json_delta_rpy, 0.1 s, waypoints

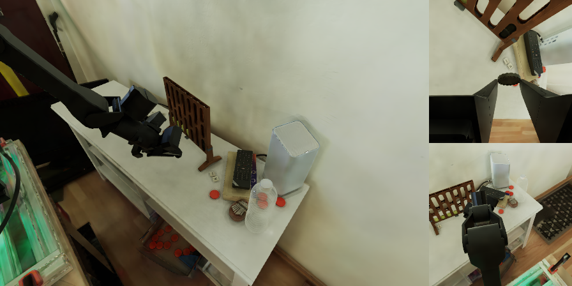R 409 -180 135, 56 -31 -77, 31 -78 54, 29. Camera 188 -573 586, 51 52 -69, 71 -71 0

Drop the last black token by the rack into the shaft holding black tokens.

{"arm": {"position": {"x": 47.0, "y": 2.0, "z": 45.6}, "rotation": {"roll": 13.2, "pitch": -9.0, "yaw": -8.5}, "grip": 0.30}}
